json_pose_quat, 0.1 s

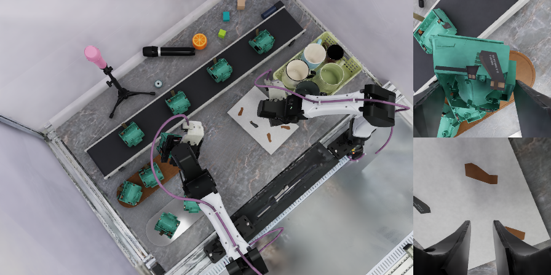R 244 -113 48, 33 -14 -93, -38 -92 1, 23. L 362 261 205, 74 -18 -65, -55 -72 -43, 66. Camera 138 300 1402, 15 -12 -98, -62 -78 0
{"right": {"position": [0.244, -0.113, 0.048], "rotation": [0.038, 0.965, -0.191, 0.178], "gripper": 0.023}, "left": {"position": [0.362, 0.261, 0.205], "rotation": [0.074, -0.830, 0.367, -0.413], "gripper": 0.066}}

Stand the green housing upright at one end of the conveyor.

{"right": {"rotation": [0.038, 0.964, -0.192, 0.179], "gripper": 0.024}, "left": {"position": [0.374, 0.291, 0.208], "rotation": [0.066, -0.819, 0.447, -0.354], "gripper": 0.045}}
